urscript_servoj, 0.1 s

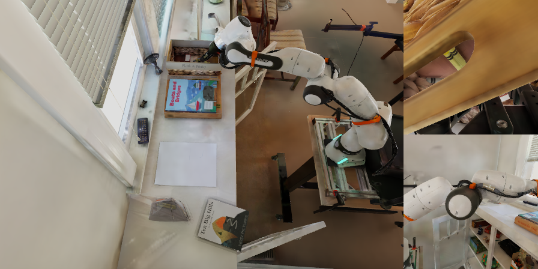R joints -23 55 -6 -43 22 130 -1, 843 -364 62, 57 -4 -82, 48 83 28, 23. Camera 763 595 1024, 4 -46 -89, -100 -9 1
servoj([-0.4078, 0.9657, -0.1019, -0.7506, 0.3772, 2.2747, -0.0144])
rq_move(190)

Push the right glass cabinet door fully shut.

servoj([-0.4003, 0.9247, -0.0998, -0.7724, 0.3791, 2.2843, -0.0197])
rq_move(191)
